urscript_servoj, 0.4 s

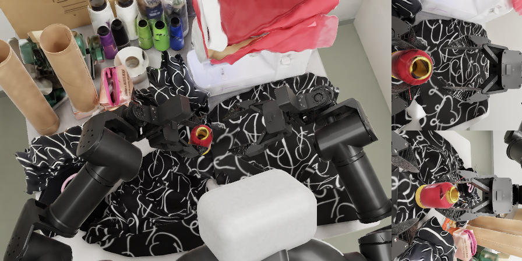R joints -13 -25 13 -112 1 29 82, 400 -33 154, 0 88 -47, 100 1 0, 79. L joints -31 38 -35 -123 3 55 -70, 401 24 151, 1 -70 -71, -100 -1 0, 52. Camera -12 96 1305, 35 -5 -93, -13 -99 0
servoj([-0.2329, -0.4280, 0.2321, -1.9519, 0.0222, 0.5136, 1.4287]) # right
rq_move(38) # right
servoj([-0.5355, 0.6620, -0.6103, -2.1424, 0.0488, 0.9656, -1.2159]) # left
rq_move(110) # left

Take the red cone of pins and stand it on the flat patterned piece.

rq_move(39) # right
servoj([-0.5458, 0.6490, -0.6218, -2.1410, 0.0459, 0.9763, -1.2134]) # left
rq_move(222) # left
